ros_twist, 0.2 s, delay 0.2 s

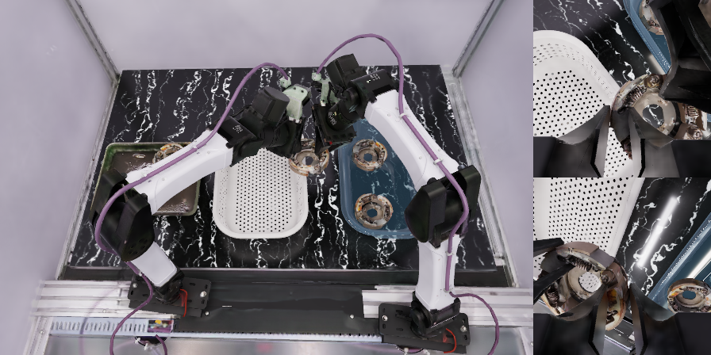R 347 -35 195, 15 41 -90, 45 -84 -30, 23. L 346 31 202, 58 -48 -66, -49 -85 18, 21. Camera -161 -2 973, 47 10 -88, 13 -99 -4

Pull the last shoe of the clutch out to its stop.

right_twist: {linear: {x: 0.008, y: -0.017, z: -0.002}, angular: {x: -0.06, y: -0.02, z: -0.02}}
right_gripper: {position: 0.000}
left_twist: {linear: {x: 0.000, y: 0.002, z: -0.001}, angular: {x: 0.00, y: -0.01, z: 0.11}}
left_gripper: {position: 0.000}
